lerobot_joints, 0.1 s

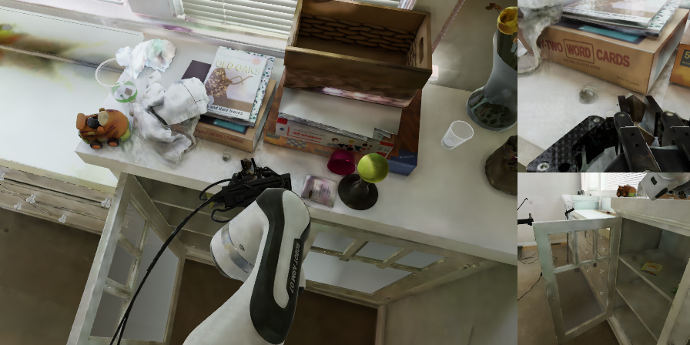R joints -62 16 49 -115 116 155 40, 723 -144 403, 92 24 -32, 26 -97 0, 22. Camera 332 -178 1112, 46 1 -89, 3 -100 0
{"j1.pos": -61.6, "j2.pos": 16.4, "j3.pos": 49.1, "j4.pos": -114.9, "j5.pos": 115.7, "j6.pos": 155.3, "j7.pos": 39.6, "grip.pos": 25}

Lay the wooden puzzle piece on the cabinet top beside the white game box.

{"j1.pos": -61.7, "j2.pos": 15.7, "j3.pos": 49.2, "j4.pos": -115.3, "j5.pos": 115.2, "j6.pos": 155.6, "j7.pos": 40.5, "grip.pos": 42}
